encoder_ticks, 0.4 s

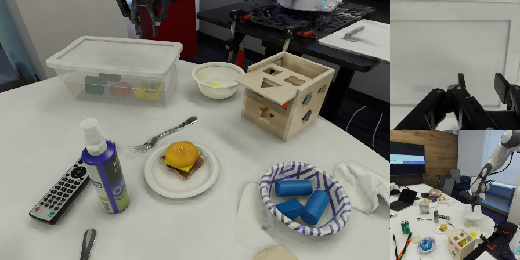R joints -33 26 13 -133 -21 157 -39, 496 -154 185, 0 -3 -100, -60 80 -3, 42. Camera 844 420 405, -51 -57 -65, -74 67 0
1677,2343,2199,540,1811,3838,1600,42

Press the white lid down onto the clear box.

1629,2415,2218,671,1845,3766,1515,42
